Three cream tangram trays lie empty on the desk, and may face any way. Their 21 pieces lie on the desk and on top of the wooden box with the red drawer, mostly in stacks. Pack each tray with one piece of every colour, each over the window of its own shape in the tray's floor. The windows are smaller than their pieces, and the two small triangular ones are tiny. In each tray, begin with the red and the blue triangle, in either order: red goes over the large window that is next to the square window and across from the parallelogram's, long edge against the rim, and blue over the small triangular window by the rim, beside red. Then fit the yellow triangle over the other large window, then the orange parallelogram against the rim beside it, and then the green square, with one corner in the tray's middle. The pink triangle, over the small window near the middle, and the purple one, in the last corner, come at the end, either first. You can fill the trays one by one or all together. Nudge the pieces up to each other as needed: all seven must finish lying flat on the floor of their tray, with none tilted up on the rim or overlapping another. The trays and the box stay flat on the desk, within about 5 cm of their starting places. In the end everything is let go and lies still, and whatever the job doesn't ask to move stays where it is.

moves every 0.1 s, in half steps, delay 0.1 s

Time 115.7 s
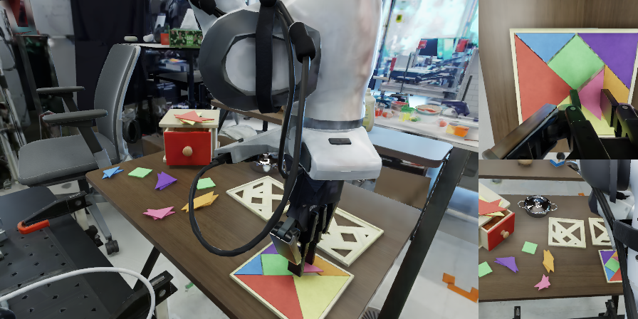C524 R526576326501600499568500573028e443429314

hold
hold
hold
hold
hold
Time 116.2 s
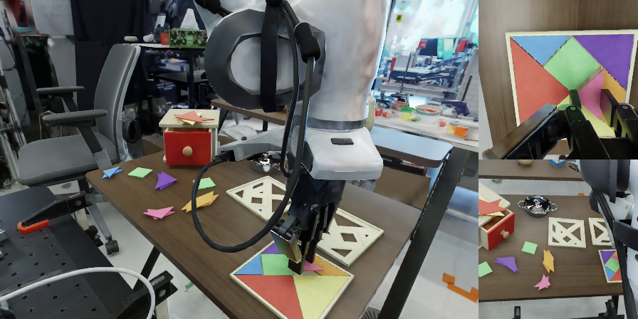C524 R526576327500600500569500572028e444430314

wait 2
R497504501500502500490
R499508502500504500490
R500510500
R500512500
R503508499
R504504500
R504502500
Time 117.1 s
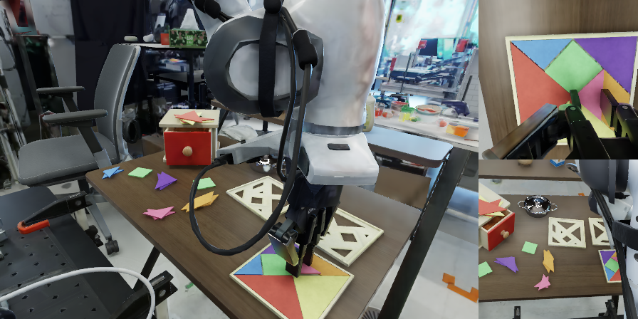C524 R525578327499600500570501571028e444430314

R504500500
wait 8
R504502500
R504502500
R504502500
hold
hold
hold
hold
R500500500500500500514
